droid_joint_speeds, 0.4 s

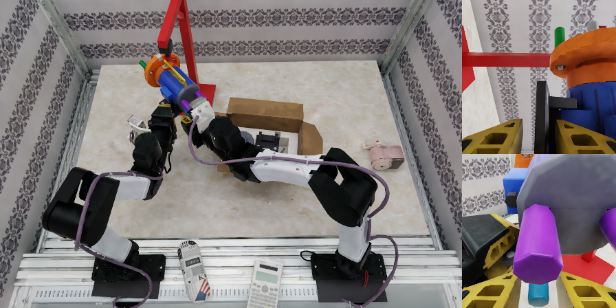R joints 54 109 70 30 15 0, 369 128 222, 77 62 -16, 63 -77 5, 25. L joints -16 89 26 64 -12 -91, 407 198 198, 99 -13 2, -1 1 100, 21. Camera -169 3 956, 49 2 -87, 0 -100 -2

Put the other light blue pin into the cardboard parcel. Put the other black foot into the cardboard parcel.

[0.00, 0.00, 0.00, 0.00, 0.00, 0.00, 0.85, 0.00, 0.00, -0.01, 0.03, 0.00, 0.00, 0.88]
